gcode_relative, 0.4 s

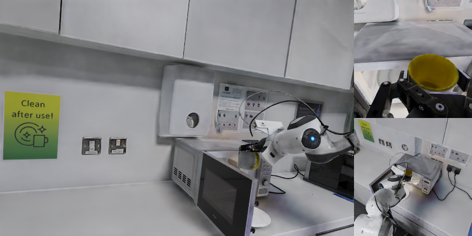R 618 127 273, 92 -16 -35, -17 -99 0, 81. Camera -123 937 480, 87 -49 -9, -48 -87 11

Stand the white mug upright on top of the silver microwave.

G91 G1 X16.3 Y-13.3 Z66.4 A0.4 B0.1 C-1.1 S40.5
